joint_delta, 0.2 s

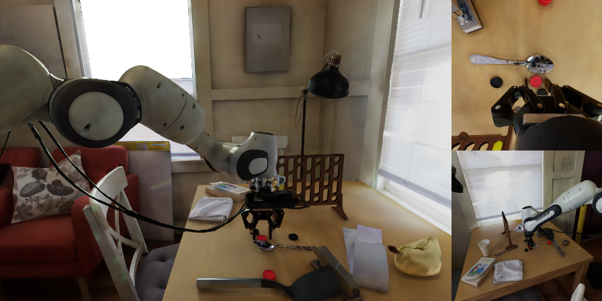R joints -11 63 3 -64 -4 126 -51, 752 -121 13, -1 0 -100, -71 71 0, 49. Camera 187 -515 458, 70 68 -22, 69 -72 -3

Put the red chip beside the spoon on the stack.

R500498500495500506499499
